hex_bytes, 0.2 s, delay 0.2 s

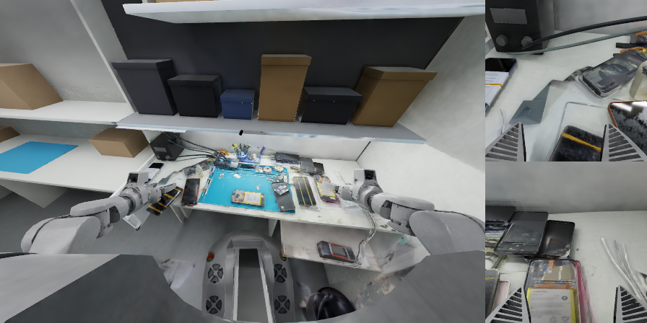R 454 529 426, 13 62 78, 99 -2 -15, 95. L -391 535 428, -3 61 80, 100 4 1, 86. Base. Camera 590, 0 66 75, 100 1 0

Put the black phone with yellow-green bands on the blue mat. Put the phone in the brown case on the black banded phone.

7D56987C78187F87D63247899497758487F57EC452800800800
